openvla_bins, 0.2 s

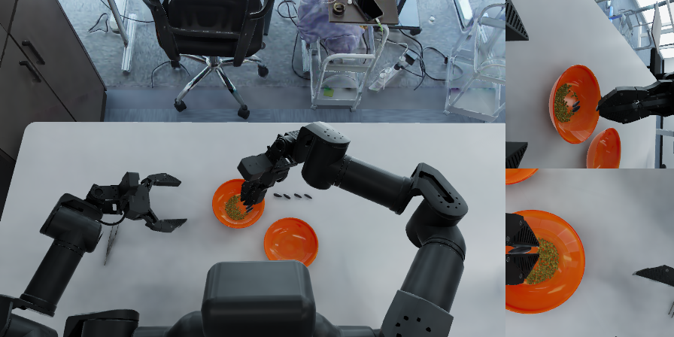R -15 85 1131, -40 60 69, -53 -77 36, 8. L -183 95 1149, 84 4 53, 21 89 -40, 108. Camera 1150, 0 -41 -91

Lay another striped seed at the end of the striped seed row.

144 121 127 129 145 163 4 128 128 128 128 128 128 255
